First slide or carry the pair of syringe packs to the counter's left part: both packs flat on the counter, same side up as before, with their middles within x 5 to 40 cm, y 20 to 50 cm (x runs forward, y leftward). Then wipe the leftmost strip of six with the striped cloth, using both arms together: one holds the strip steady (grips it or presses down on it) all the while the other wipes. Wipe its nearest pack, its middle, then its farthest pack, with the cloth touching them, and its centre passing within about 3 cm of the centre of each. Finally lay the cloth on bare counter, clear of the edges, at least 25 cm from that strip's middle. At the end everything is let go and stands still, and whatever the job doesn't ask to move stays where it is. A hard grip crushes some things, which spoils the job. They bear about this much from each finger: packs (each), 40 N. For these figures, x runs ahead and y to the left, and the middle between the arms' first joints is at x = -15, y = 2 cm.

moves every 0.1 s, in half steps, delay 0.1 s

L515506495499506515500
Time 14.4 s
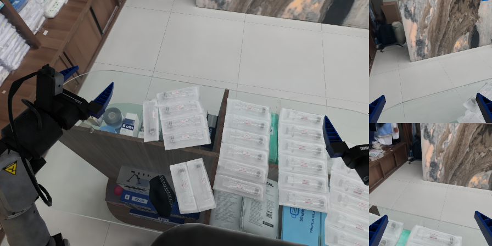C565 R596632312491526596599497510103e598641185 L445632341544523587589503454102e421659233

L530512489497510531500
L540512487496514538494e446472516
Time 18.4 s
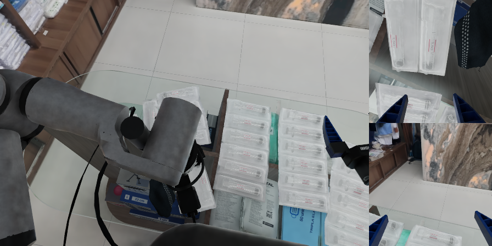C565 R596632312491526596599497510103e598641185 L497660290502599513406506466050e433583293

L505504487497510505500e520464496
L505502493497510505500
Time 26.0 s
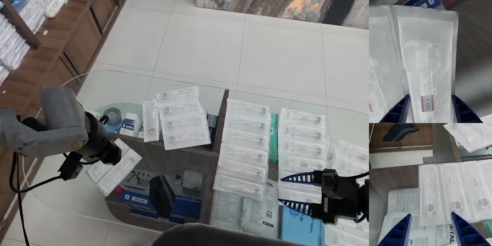C565 R563663275421557522527500596047e619612195 L447683306506600507424500565046e394581270

hold
hold
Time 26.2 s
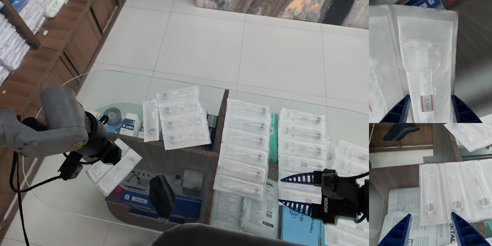C565 R563663275421558522527500596047e619612195 L447683306506600507424500565045e394581270

hold
hold
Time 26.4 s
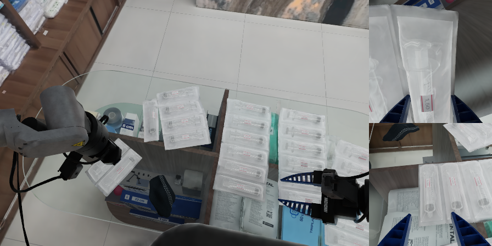C565 R563663275421557522527500596047e620612195 L447683306506600507424500565045e394581270

hold
hold
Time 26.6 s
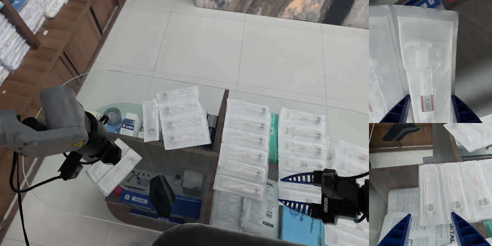C565 R563663275421557522527500596047e620612195 L447683306506600507424500565045e394581270

R488524503 L500468500
R478546505 L500440500
R477544505 L501438506
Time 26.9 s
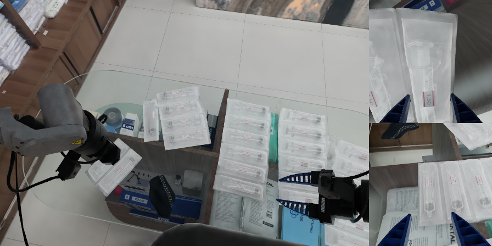C565 R561666275421558522527500596047e619613195 L447679305505600506424500565045e394580269

R479538507 L527458490498506502494
R477540509 L549472473495510505494
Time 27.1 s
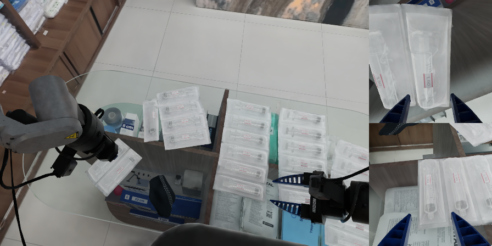C565 R559672276421558522527500596047e618617196 L448673304504600505424500565043e394578269

R479536507 L555478472497512505500
R483528506 L553480470497512505494
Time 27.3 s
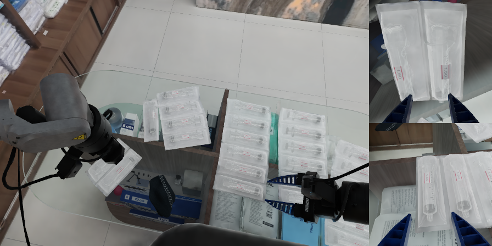C565 R557675276421558522527500596047e617618197 L453671302503600504426500568040e396577271

R485524505 L558480467495512505494
R487520505 L553482470495512505500
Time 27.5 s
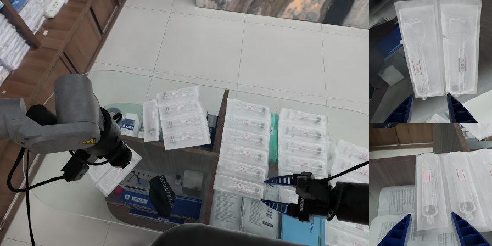C565 R556678277421558522527500596047e617620198 L458669299501600502429500570036e400577274

R487518505 L553484472498512502494
R487518505 L555486470500512500494
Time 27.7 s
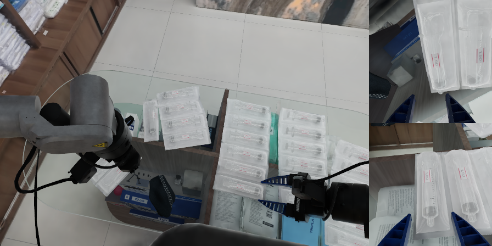C565 R554681277421558522527500596047e616622198 L465667295500600500432500573032e405576278

R487516505 L551488471500512500500
R493510504 L531492483500508500500
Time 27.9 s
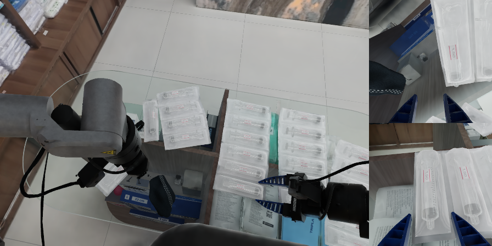C565 R553682277421558522527500596047e615623199 L469666292500600500435500576029e407576280

R497502503 L526496486500506500494
L525496484500506500494
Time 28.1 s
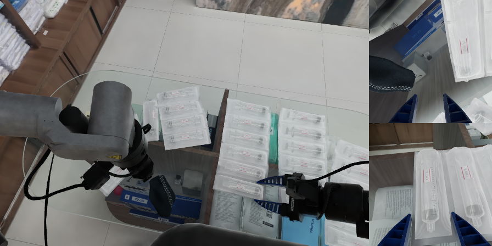C565 R553683277421557522527501596047e615624199 L472666291500600500436500577028e410576282

L525496484500506500500
L520496490
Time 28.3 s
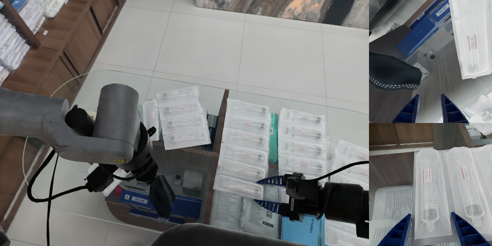C565 R553683277421557522527501596047e615624199 L474665289500600500438500578024e412576283

L516496490500504500500
L514496491
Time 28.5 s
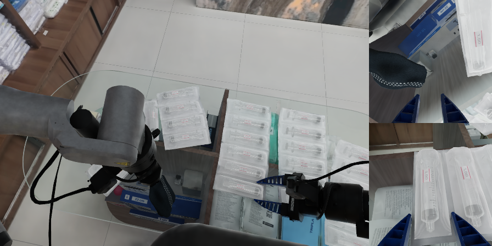C565 R553683277421557522527500596047e615624199 L476665288500600500439500579024e414576284

L513498493
L513498493500504500500
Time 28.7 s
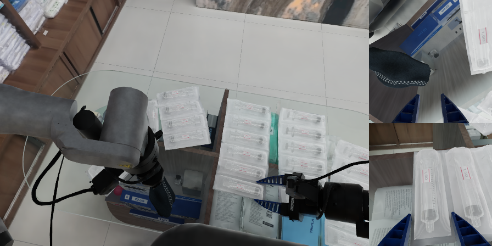C565 R553683277421557522527500596047e615624199 L478665287500600500439500579024e415576285

L513498493e515484503
L511498494e515482501
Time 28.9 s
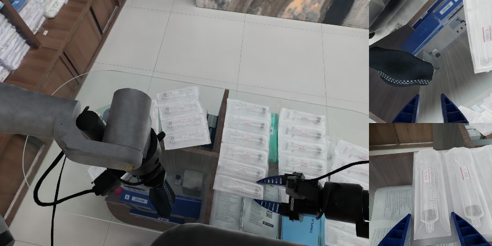C565 R553683277421557522527500596047e615624199 L479665286500600499440500580024e416575285

R500500500500500500460 L505498497
R500500500500500500460
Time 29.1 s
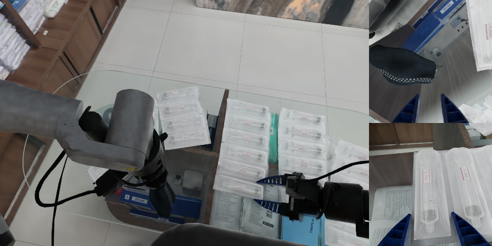C565 R553683277421557522527500596040e615624199 L480664286500600500441500580024e418573285

R500500500500500500468
R500500500500500500472
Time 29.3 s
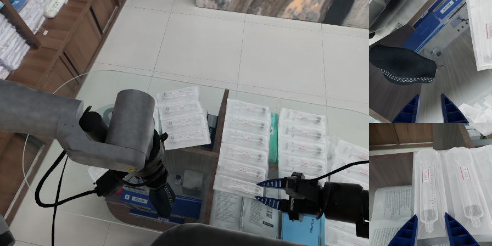C565 R553683278421557522527500596029e615624199 L480664286500600500441500580024e418573286

R500500500500500500472
R500500500500500500472
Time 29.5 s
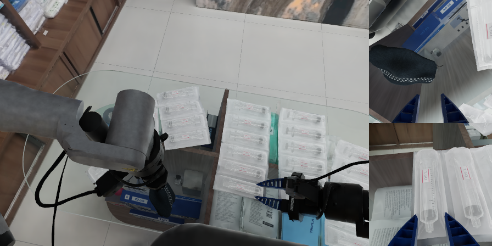C565 R553683278421557522527500596029e615624199 L480664286500600500441500580024e418574286

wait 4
L498530500
L498556500500502500500
L495560497
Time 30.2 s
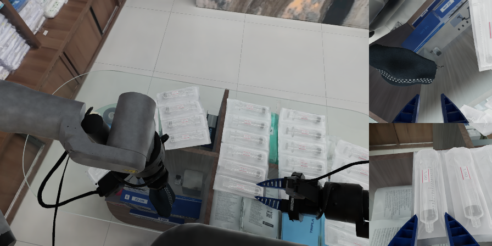C565 R553683278421557522527500596029e615624199 L480668286500600500441500581024e418575286

L496540499
L498532500
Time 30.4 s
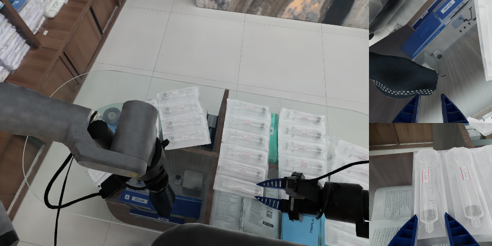C565 R553683278421557522527500596029e615624199 L480674286500600500442500581024e419578288

L498530500
L498528500
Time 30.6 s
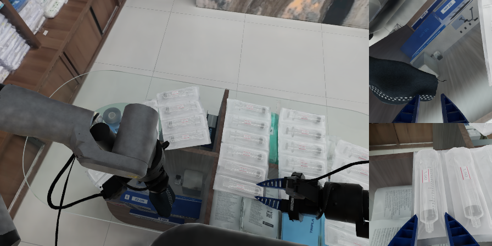C565 R553683278421557522527500596029e615624199 L480677286500600500442500581024e420580288

L498520502
L498516502
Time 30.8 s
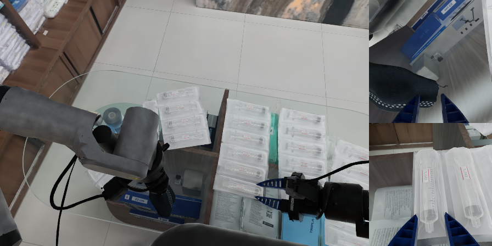C565 R553683278421557522527500596029e615624199 L480679286500600500442500581024e420581289

L498514502
L500514500
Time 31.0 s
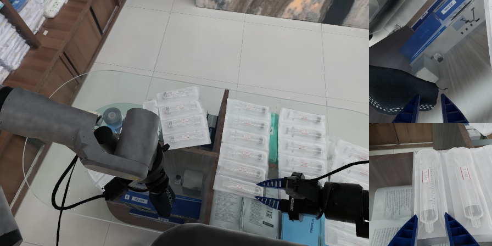C565 R553683278421557522527500596029e615624199 L480680286500600500442500581024e420581289

L500516500
L498516502
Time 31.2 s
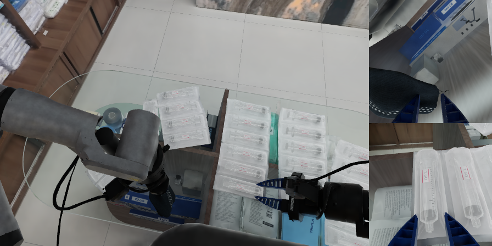C565 R553683278421557522527500596029e615624199 L480681286500600500442500581023e421582289

L498514500
L498510500500500500477
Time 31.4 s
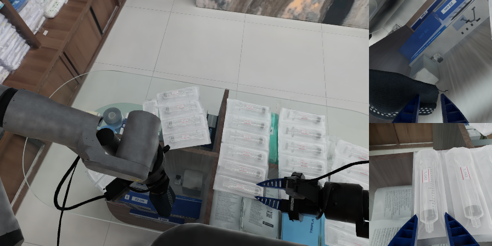C565 R553683278421557522527500596029e615624199 L480682286500600500442500581023e421583289

L498510500500500500477e496514501
L496506499500500500490e496514501
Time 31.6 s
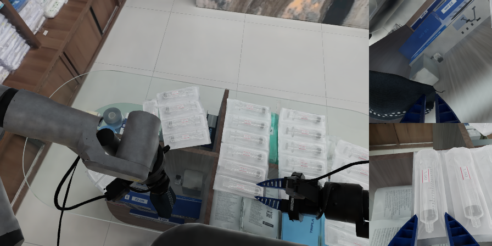C565 R553683278421557522527500596029e615624199 L480683286500600500442500581010e421583290

L496500499500500502492
L496500499500500502492
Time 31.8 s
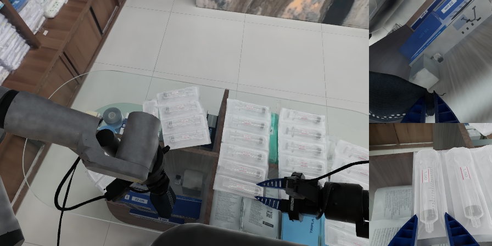C565 R553683278421557522527500596029e615624199 L480683286500600500442500581009e420584290

L498502500500500502492
hold
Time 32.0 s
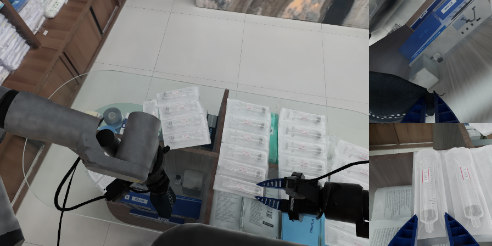C565 R553683278421557522527500596029e615624199 L480683286500600500441500581009e421584290

hold
hold
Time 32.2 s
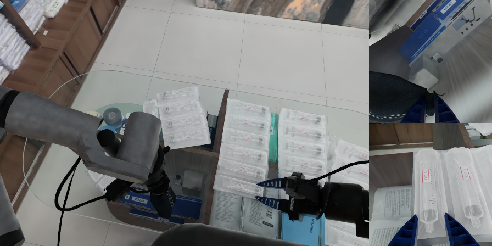C565 R553683278421557522527500596029e615624199 L480683286500600500442500581009e421584290

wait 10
L525498493500514498492
L552496487499528496492
L570494481499534494492
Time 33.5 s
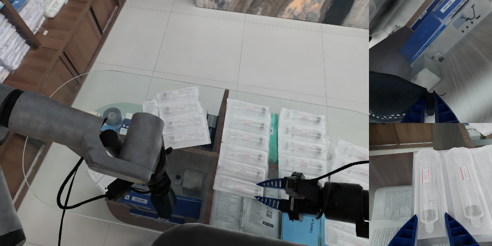C565 R553683278421557522527500596029e615624199 L483683285500600500447500585009e423584291

L570494485499534494492
L571492487501534494492
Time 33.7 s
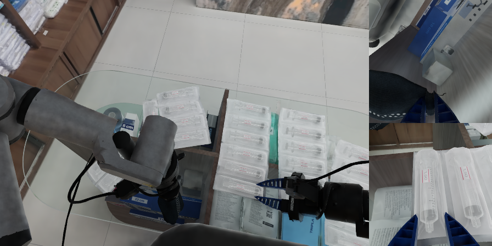C565 R553683278421557522527500596029e615624199 L491682282502600499462502592009e430585293

L571492487501532494492
L570490485501532494492e549520510
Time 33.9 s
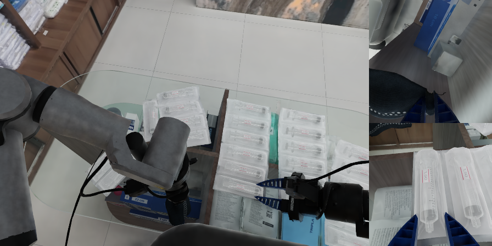C565 R553683278421557522527500596029e615624199 L497682281504600499470502595009e435586294

L571490487503532493492e549522508
L571488489501526496492
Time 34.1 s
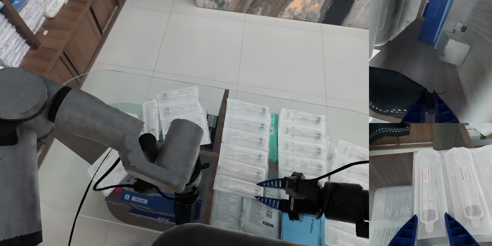C565 R553683278421557522527500596029e615624199 L504681280506600499482502598009e440587295

L570484491502518498492
L549486498502510498493
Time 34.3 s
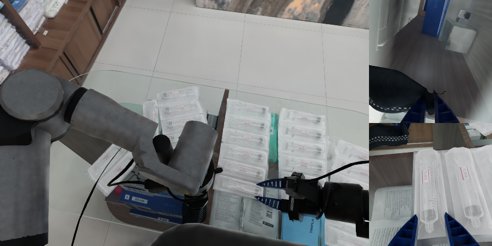C565 R553683278421557522527500596029e615624199 L511680278507600498491502600009e446589295

L547484498502508498493
L559480498502506500493
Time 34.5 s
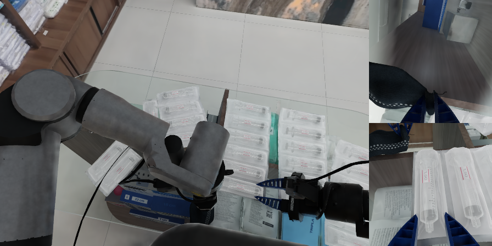C565 R553683278421557522527500596029e615624199 L516678277507600498494502600009e450588295

L554482497502506498493
L554488497502510498493
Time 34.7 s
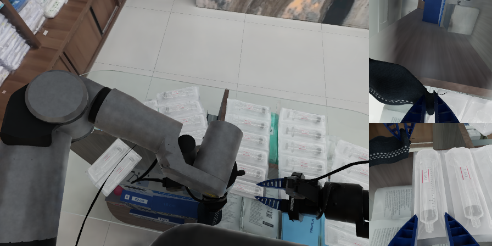C565 R553683278421557522527500596029e615624199 L522677277508600498497502600009e455588294

L557492498502512498493
L556490496502512498493
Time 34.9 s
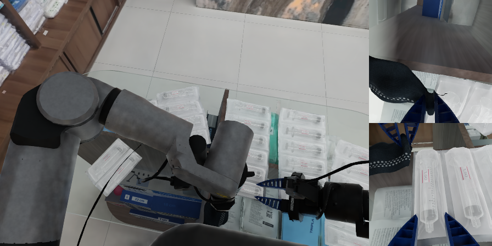C565 R553683278421557522527500596029e615624199 L527676276508600498501502600009e460588294

L529494500500506500493
L525496501500506500493
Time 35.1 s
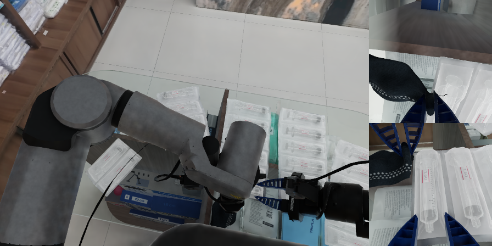C565 R553683278421557522527500596029e615624199 L532675276509600498504501600009e464589293

L527498500502508498493
L528496498502506498493
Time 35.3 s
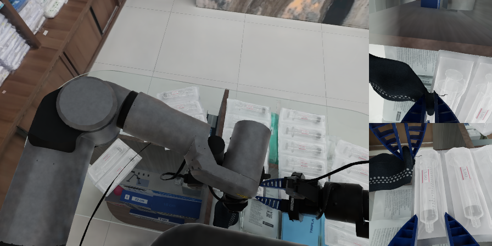C565 R553683278421557522527500596029e615624199 L535675275509600498508501600009e467589292

L523496501502504498493e521488491
L519496502500504498493e517486492
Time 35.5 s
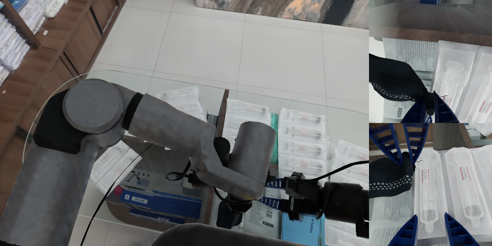C565 R553683278421557522527500596029e615624199 L537675275510600498509501600009e468589292

L515500503500504500493
L515500501502504500493
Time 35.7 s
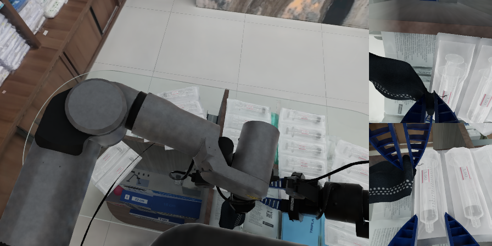C565 R553683278421557522527500596029e615624199 L539675275510599498511501599009e470588291

L513500501
L513500503502504500493
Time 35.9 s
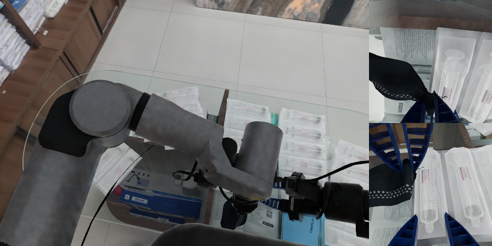C565 R553683278421557522527500596029e615624199 L540675275510599498512501599009e471588290

L511498504
L504498501
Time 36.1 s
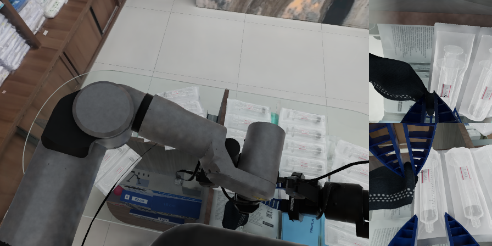C565 R553683278421557522527500596029e615624199 L541675275510599498513500599009e472588290

hold
hold
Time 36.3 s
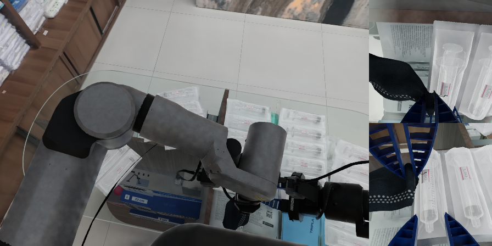C565 R553683278421557522527500596029e615624199 L541675275510599498513500599009e472588290

hold
L507498531507500496493
L515498562514502491493
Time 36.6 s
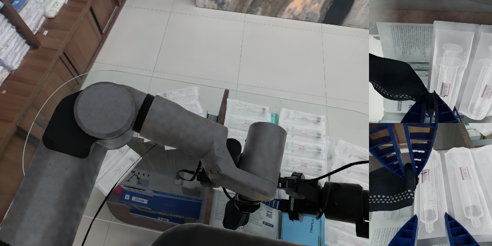C565 R553683278421557522527500596029e615624199 L542675276511599499514499599009e472588290

L517500578516502488493
L514502575516502490493
